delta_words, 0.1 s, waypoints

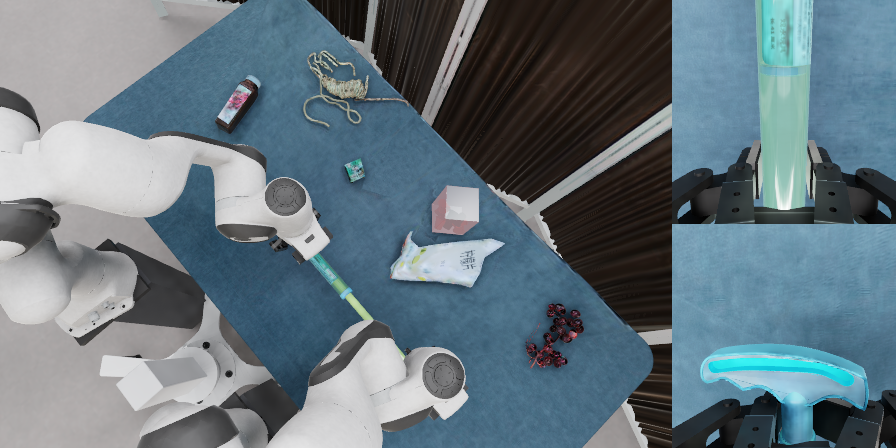R 169 1093 -54, 0 100 -2, -77 -1 -64, 0. L -93 1096 249, -2 100 1, -76 -1 -65, 26. Camera 1172, 0 97 25, 100 0 0

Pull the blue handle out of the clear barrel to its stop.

R right 16 up 5 near 40 tipaway 1 ccw 2 close 1 L left 22 up 9 near 8 tipnear 1 ccw 2 tipright 1 close 26
